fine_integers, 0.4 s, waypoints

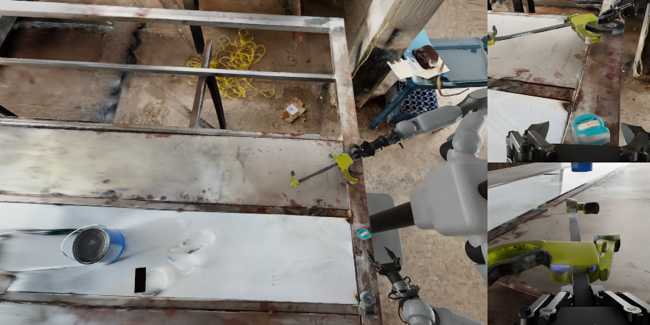R 357 -267 43, 83 42 -38, 45 -89 -1, 18. L 324 216 124, 14 -81 -57, -98 -18 0, 85. Camera 928 285 1343, 2 -36 -93, -100 -4 0
35672,-26689,4334,-23486,-5502,-15735,1776,32394,21560,12411,18078,-15137,9420,8546

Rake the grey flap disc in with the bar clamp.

45450,-19110,3917,-23282,-5115,-16205,0,32389,21561,12429,18055,-15147,9408,8632
